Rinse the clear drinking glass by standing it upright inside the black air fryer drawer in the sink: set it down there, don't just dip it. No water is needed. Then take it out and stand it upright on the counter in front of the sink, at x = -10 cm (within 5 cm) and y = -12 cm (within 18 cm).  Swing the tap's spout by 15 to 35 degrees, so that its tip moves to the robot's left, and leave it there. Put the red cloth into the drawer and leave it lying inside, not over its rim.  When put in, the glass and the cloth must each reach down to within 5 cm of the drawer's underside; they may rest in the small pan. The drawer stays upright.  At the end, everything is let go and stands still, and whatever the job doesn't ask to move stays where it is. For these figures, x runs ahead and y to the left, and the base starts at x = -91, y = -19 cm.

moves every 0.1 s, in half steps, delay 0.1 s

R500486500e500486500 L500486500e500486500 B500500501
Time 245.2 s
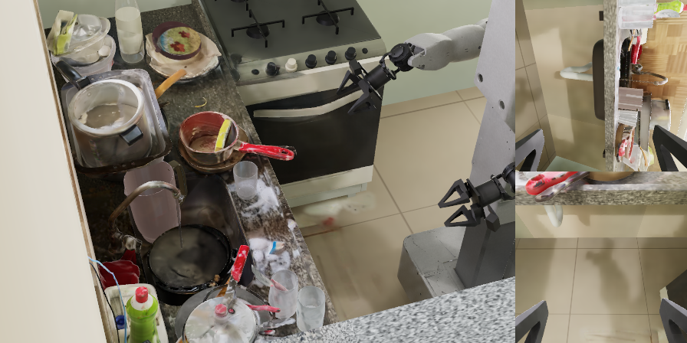C545 R562916731423559474469501595089e694908801 L620917622411535471466406492089e759895698 E500542

R501470496e501474498 L502478501e499470502
R501458496e501462498 L502466501e499460504
R501454496e501456498 L502458501e499454502
R501454496e501454498 L502456501e501454503
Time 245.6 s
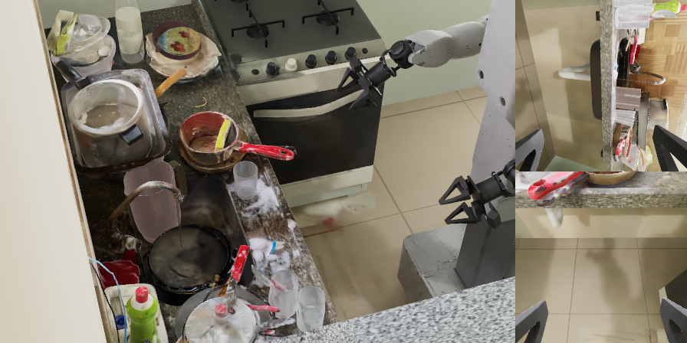C545 R562912732423559474469501595089e694904801 L620913622411535471466406492089e759892698 E500542

R501452498e501454498 L502458501e501452503
R501452498e501454498 L502458501e499454502
R501452498e501454498 L502456501e500454500
R501452498e501454498 L502456501e502454501
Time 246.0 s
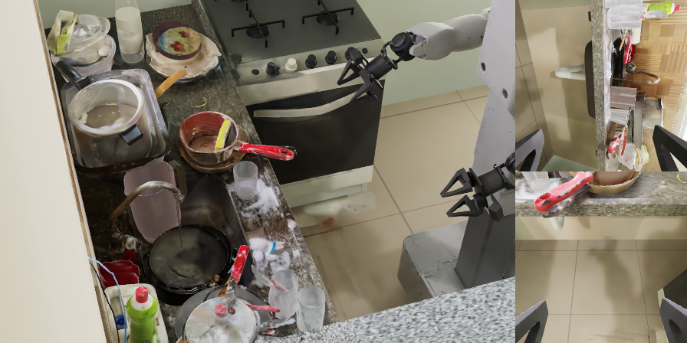C545 R562905732423559474469501595089e694897801 L620906622411535471466406492089e759885698 E500542

R501452498e500454500 L502458501e500454500
R501452498e500454500 L502458501e499454502
R499454497e501454498 L502456501e499454502
R499454497e501454498 L500456500e499452502
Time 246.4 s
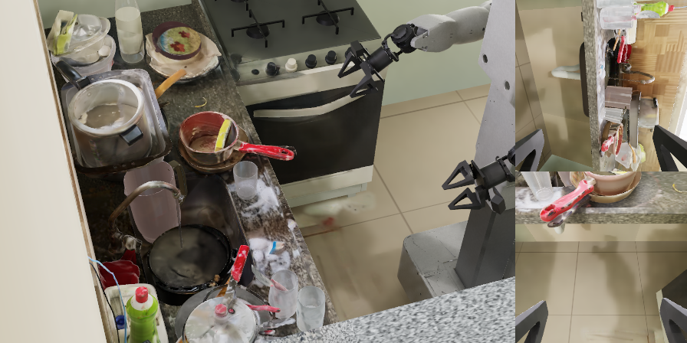C545 R562898732423559474469501595089e694890801 L620899622411535471466406492089e759878698 E500542

R500454500e500454500 L500456500e499452502
R501452498e500454500 L502456501e500454500
R501454498e500456500 L502456501e502454501
R500454500e501454498 L502456501e500454500
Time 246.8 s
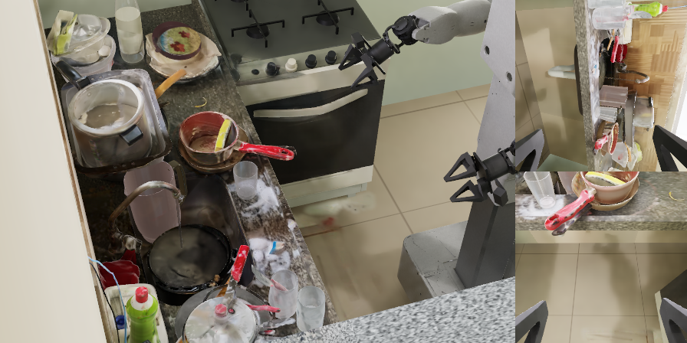C545 R562891732423559474469501595089e694883801 L620892622411535471466406492089e759871698 E500542

R500454500e501454498 L500456500e500454500
R500454500e500454500 L500456500e500454500
R501454498e500454500 L499456502e499454502
R501454498e500454500 L499456502e499454502
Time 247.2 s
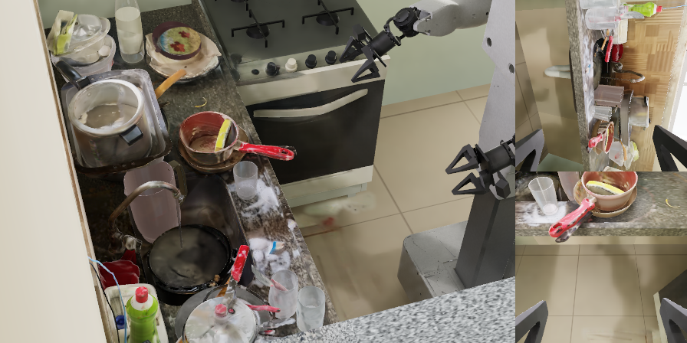C545 R562884732423559474469501595089e694876801 L620885622411535471466406492089e759864698 E500542

R500454500e500454500 L500456500e500454500
R500454500e501454498 L500454500e500454500
R499460497e499460497 L501460503e502460501
R499474497e498474499 L502476501e501472503
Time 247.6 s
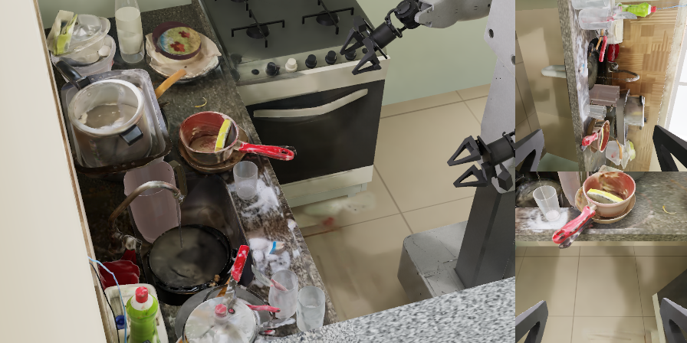C545 R562877732423559474469501595089e694870801 L620878622411535471466406492089e759858698 E500542

R500486500e500486500 L500488500e500486500
R500492500e501494498 L499494502e500494500
Re501496498 Le500496500
Re500496500 Le499496502
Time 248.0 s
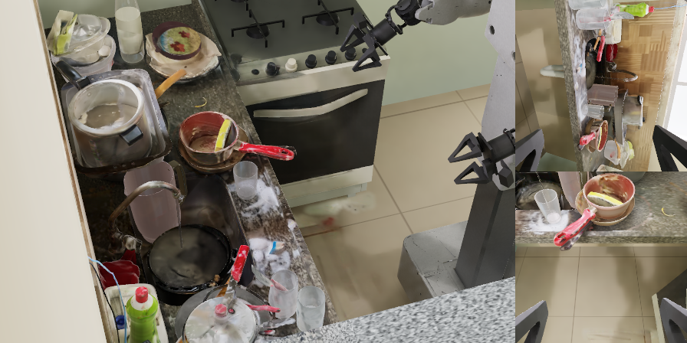C545 R562876732423559474469501595089e693868801 L620877622411535471466406492089e758855698 E500542

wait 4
B505498500
B509496500
B514495500
B517493500
B519493500
B519492500
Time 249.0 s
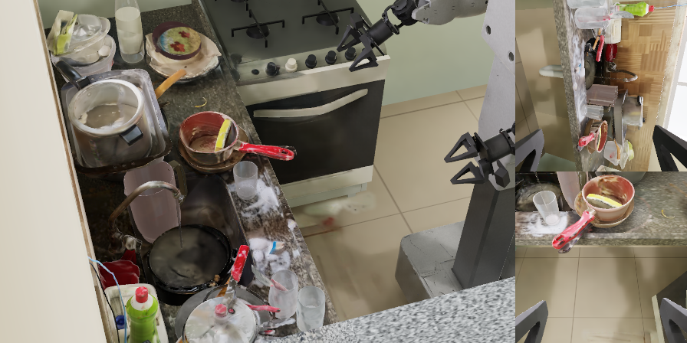C545 R559876732423559474469501595089e691868801 L617877622411535471466406492089e756855698 E500542

B519492500
B519492500
B519492500
B519492500
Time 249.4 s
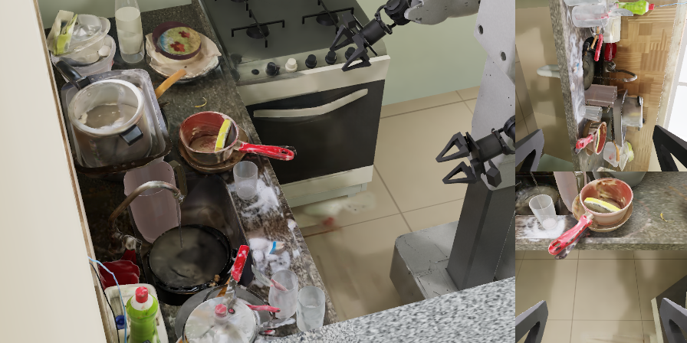C545 R554876732423559474469501595089e685868801 L611877622411535471466406492089e750855698 E500542

B519492500
B519492500
B519492500
B519492500
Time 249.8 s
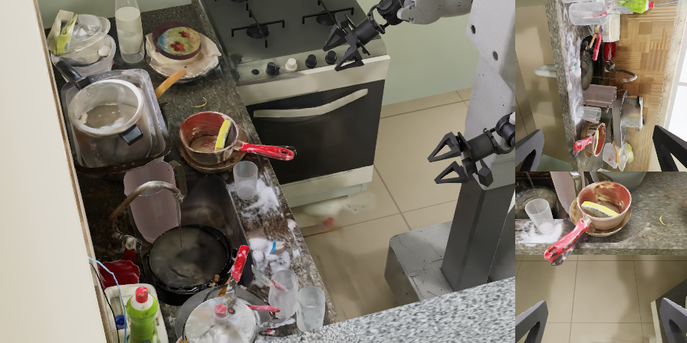C545 R549876732423559474469501595089e680868802 L606877622411535471466406492089e745855698 E500542

B519492500
B518492500
B518492500
B518492500
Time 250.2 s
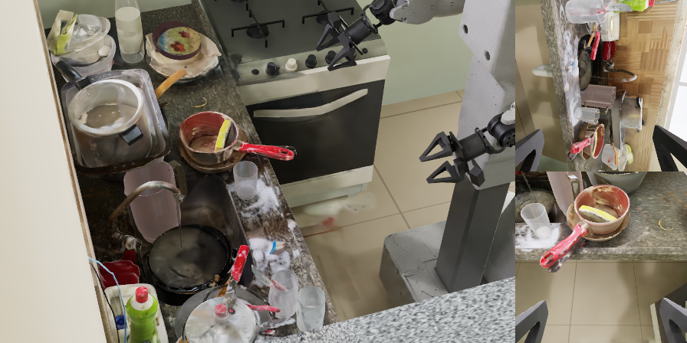C545 R544876732423559474469501595089e675868802 L601877623411535471466406492089e740855698 E500542

B519492500
B519492500
B519492500
B519492500
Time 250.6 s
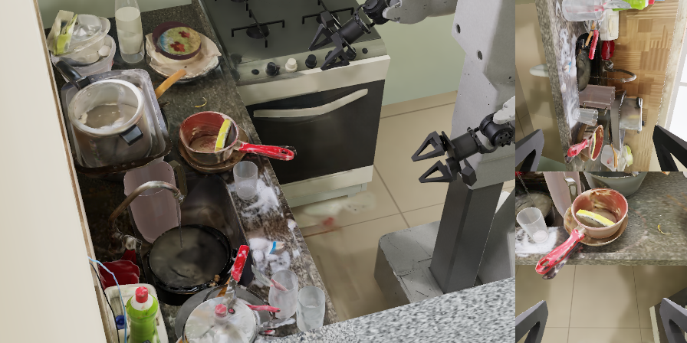C545 R539876733423559474469501595089e671868802 L596877623411535471466406492089e735855699 E500542

B519492500
B519492500
B519492500
B519492500
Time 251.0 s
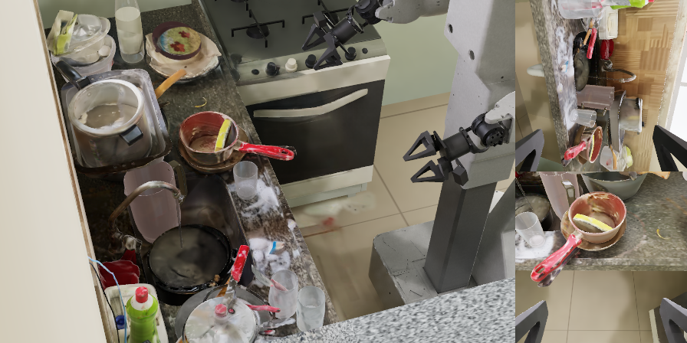C545 R534876733423559474469501595089e666868802 L591877623411535471466406492089e730855699 E500542

B519492500
B519492500
B519492500
B519492500
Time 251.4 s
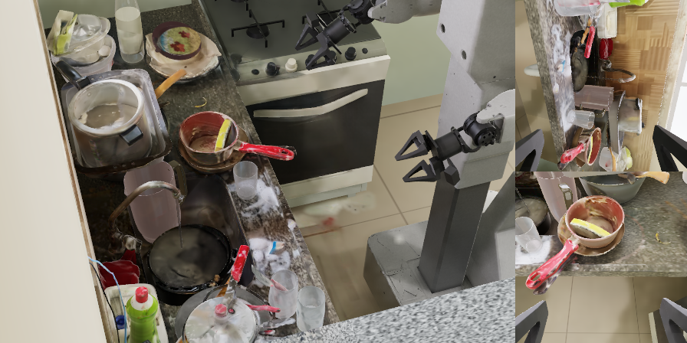C545 R529876733423559474469501595089e661868803 L586877623411535471466406492089e725855699 E500542

B518492500
B518492500
B518492500
B519492500
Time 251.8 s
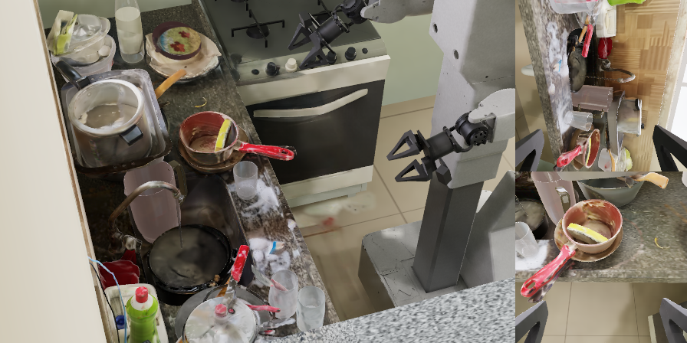C545 R524876733423559474469501595089e656868803 L581877624411535471466406492089e721855700 E500542

B519492500
B519492500
B519492500
B519492500
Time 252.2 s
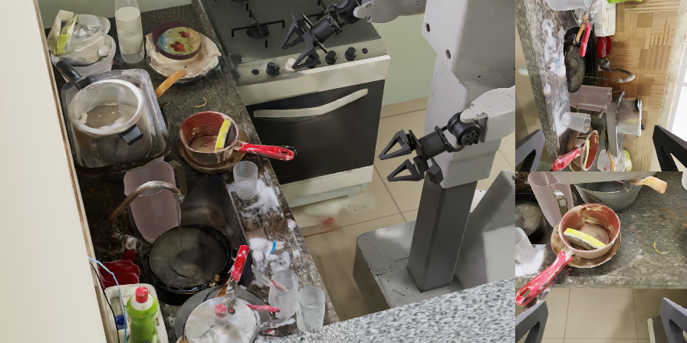C545 R519876734423559474469501595089e651868803 L576877624411535471466406492089e716855700 E500542

B519492500
B519492500
B519492500
B519492500
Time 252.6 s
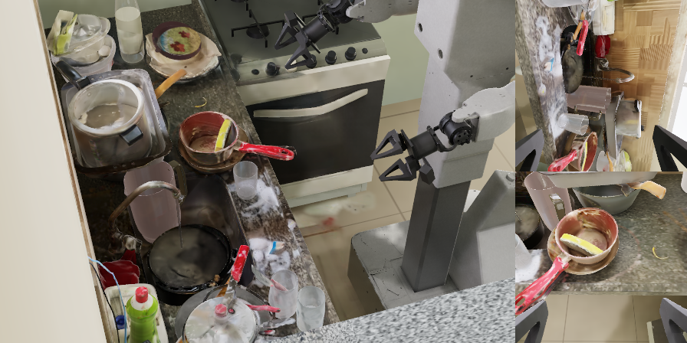C545 R514876734423559474469501595089e646868804 L571877624411535471466406492089e711855700 E500542

B519492500
B519492500
B518492500
B518492500
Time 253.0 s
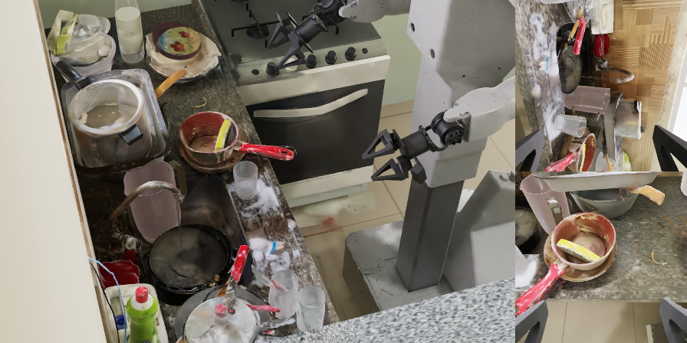C545 R509876734423559474469501595089e641868804 L566877624411535471466406492089e706855700 E500542

B518492500
B519492500
B519492500
B519492500
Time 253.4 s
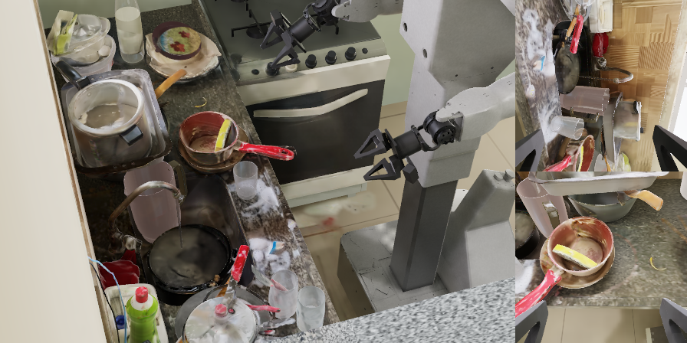C545 R504876734423559474469501595089e636868804 L562877625411535471466406492089e701855701 E500542

B519492500
B519492500
B519492500
B519492500
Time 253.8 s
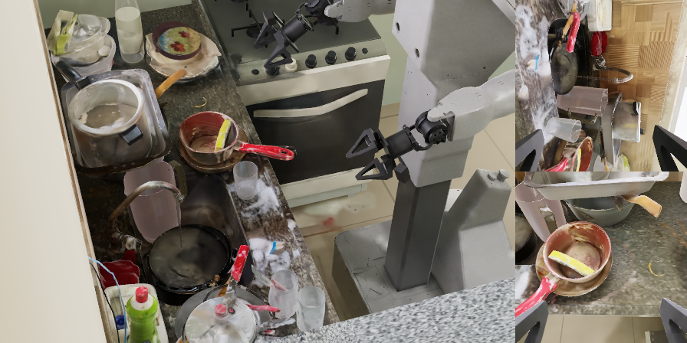C545 R500876735423559474469501595089e632868804 L557877625411535471466406492089e696855701 E500542

B519492500
B519492500
B519492500
B519492500
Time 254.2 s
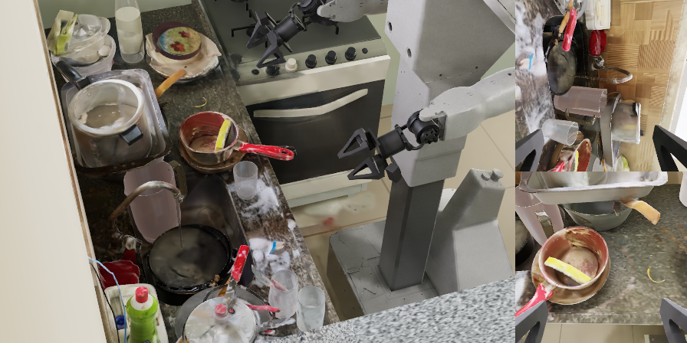C545 R494876735423559474469501595089e626868805 L552877625411535471466406492089e691855701 E500542

B519492500
B518492500
B518492500
B518492500
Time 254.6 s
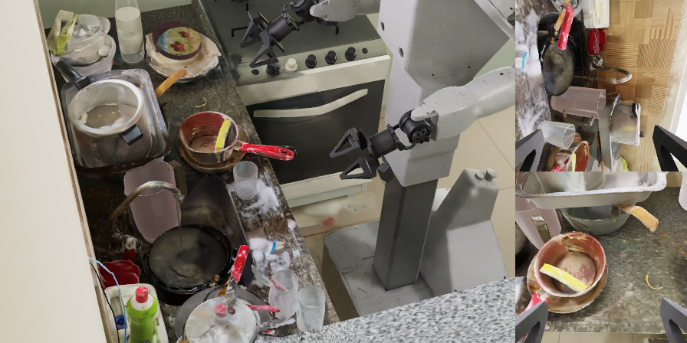C545 R489876735423559474469501595089e621868805 L547877625411535471466406492089e686855701 E500542

B519492500
B519492500
B519492500
B519492500
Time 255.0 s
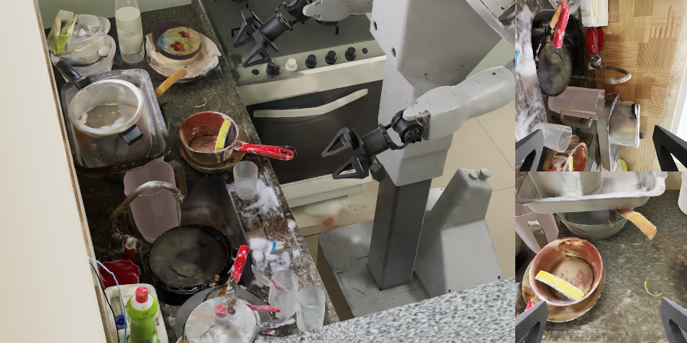C545 R484876736423559474469501595089e616868805 L542877626411535471466406492089e681855702 E500542

B519492500
B519492500
B519492500
B519492500
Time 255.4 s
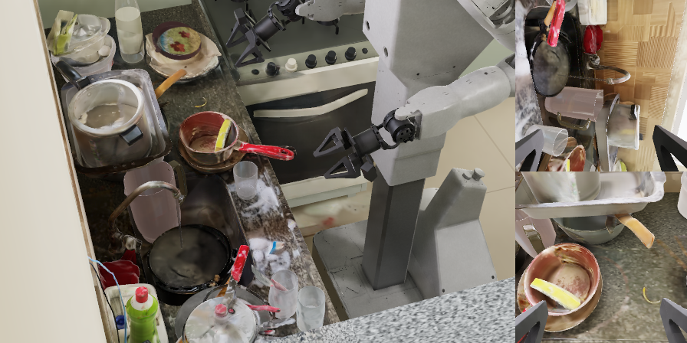C545 R479876736423559474469501595089e611868805 L537877626411535471466406492089e676855702 E500542

B519492500
B519492500
B519492500
B519492500
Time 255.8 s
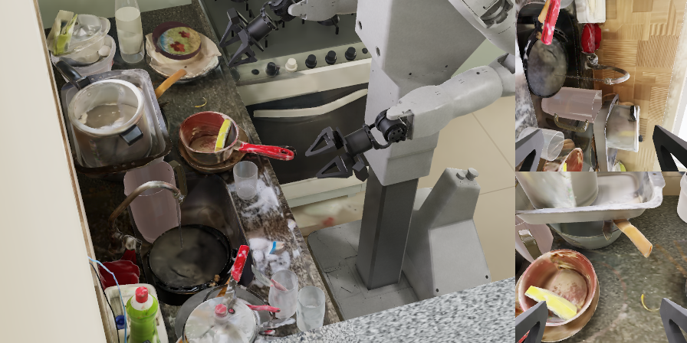C545 R474876736423559474469501595089e606868806 L532877626411535471466406492089e671855702 E500542

B519492500
B518492500
B518492500
B518492500
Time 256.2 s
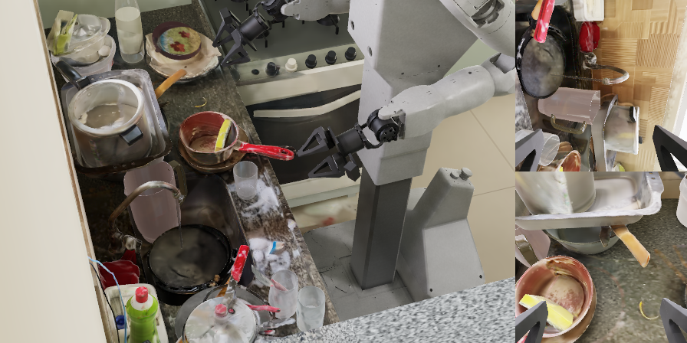C545 R469876736423559474469501595089e601868806 L527877627411535471466406492089e666855702 E500542

B519492500
B519492500
B519492500
B519492500
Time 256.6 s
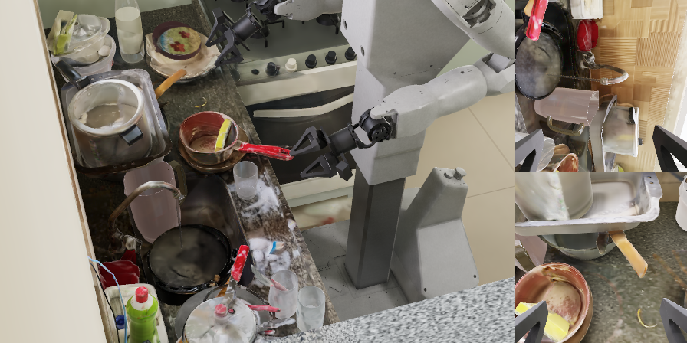C545 R465876737423559474469501595089e596868806 L522877627411535471466406492089e661855703 E500542

B519492500
B519492500
B519492500
B514494500
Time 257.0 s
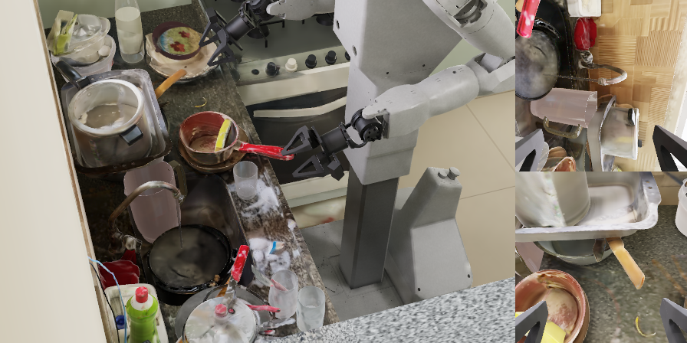C545 R460876737423559474469501595089e592868806 L517877627411535471466406492089e657855703 E500542

B509496500
B505498500
hold
hold
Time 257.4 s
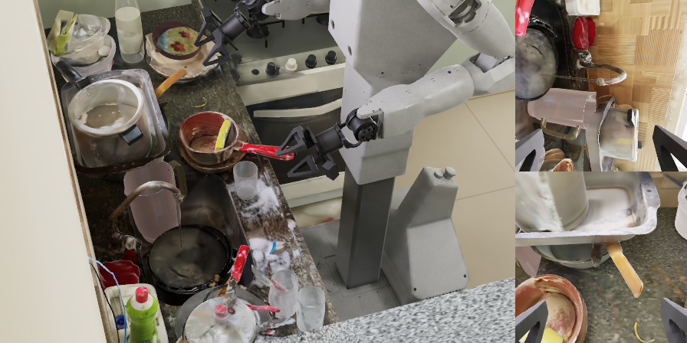C545 R458876737423559474469501595089e589868807 L515877627411535471466406492089e654855703 E500544

hold
hold
E500590
E500590
E500545
